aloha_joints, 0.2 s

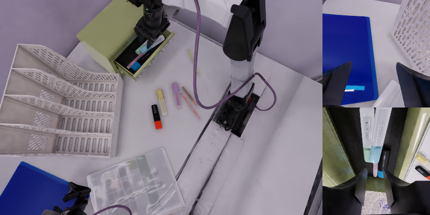R joints -1 114 106 -73 5 95, 421 -293 157, 15 -9 -98, -98 11 -16, 32. L joints 4 86 12 63 2 -7, 359 320 96, 98 2 -19, 5 -99 12, 87. Camera 150 21 736, 14 -21 -97, -85 -53 -1
[0.064, 1.495, 0.206, 1.101, 0.040, -0.118, 1.00, -0.024, 1.984, 1.847, -1.276, 0.088, 1.664, 0.36]

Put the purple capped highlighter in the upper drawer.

[0.064, 1.495, 0.206, 1.101, 0.040, -0.118, 1.00, 0.026, 1.801, 1.719, -1.321, 0.114, 1.565, 0.36]
